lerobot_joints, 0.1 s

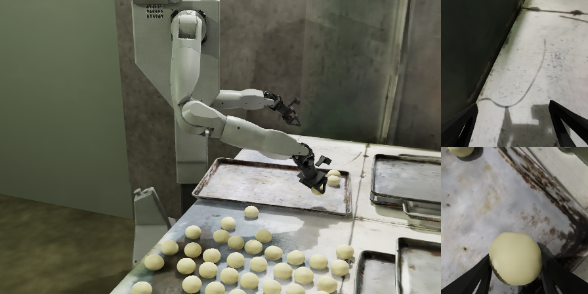R joints 3 -49 10 78 -16 -30 39, 525 -493 79, 43 29 -85, 54 -84 -1, 55. L joints -6 10 0 -97 0 40 1, 592 290 132, 77 6 -63, -4 -99 -14, 89. Torso joints -100. Base. Camera 70 -2170 881, 3 94 -34, 100 -3 0
{"right_j1.pos": 3.2, "right_j2.pos": -49.3, "right_j3.pos": 10.2, "right_j4.pos": 77.7, "right_j5.pos": -16.2, "right_j6.pos": -29.6, "right_j7.pos": 39.3, "right_grip.pos": 61, "left_j1.pos": -6.2, "left_j2.pos": 9.6, "left_j3.pos": -0.4, "left_j4.pos": -96.6, "left_j5.pos": 0.5, "left_j6.pos": 40.0, "left_j7.pos": 0.9, "left_grip.pos": 99, "t1.pos": -100.0, "forward.pos": 0.0, "left.pos": 0.0, "turn_left.pos": 0.0}

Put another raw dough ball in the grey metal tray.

{"right_j1.pos": -1.1, "right_j2.pos": -49.1, "right_j3.pos": 14.1, "right_j4.pos": 76.5, "right_j5.pos": -13.9, "right_j6.pos": -28.7, "right_j7.pos": 41.9, "right_grip.pos": 59, "left_j1.pos": -6.2, "left_j2.pos": 9.6, "left_j3.pos": -0.4, "left_j4.pos": -96.6, "left_j5.pos": 0.5, "left_j6.pos": 40.0, "left_j7.pos": 0.9, "left_grip.pos": 99, "t1.pos": -100.0, "forward.pos": 0.0, "left.pos": 0.0, "turn_left.pos": 0.0}
